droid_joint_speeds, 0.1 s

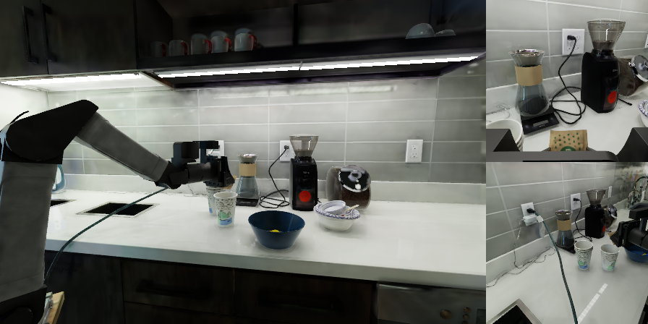R joints 23 100 64 34 1 0, 498 211 171, 93 37 -4, 37 -93 1, 41. Camera 176 -414 315, 52 85 -11, 85 -53 -1

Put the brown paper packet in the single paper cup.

[0.06, 0.02, -0.07, 0.09, 0.04, 0.02, 0.51]
